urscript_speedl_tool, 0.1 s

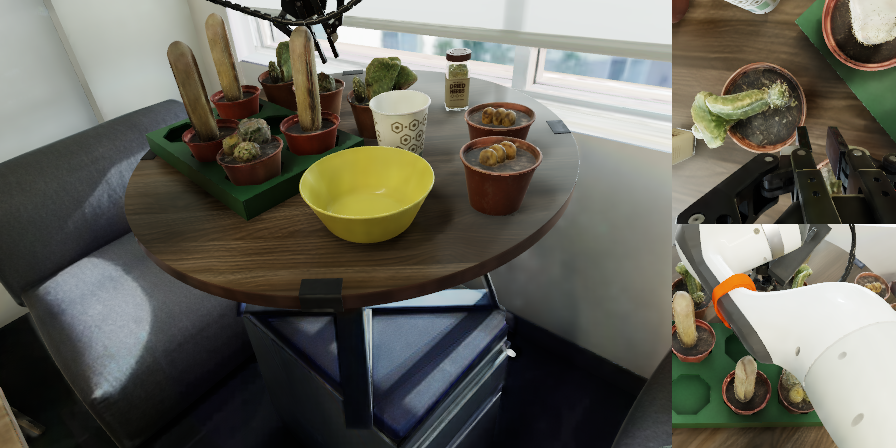R -39 232 810, 30 93 -22, -95 31 -1, 19. Camera 379, -7 59 80, 99 11 0

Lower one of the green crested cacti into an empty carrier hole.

speedl(in_tool([-0.005, -0.007, 0.081, 0.00, 0.00, 0.00]), a=5)
rq_move(200)
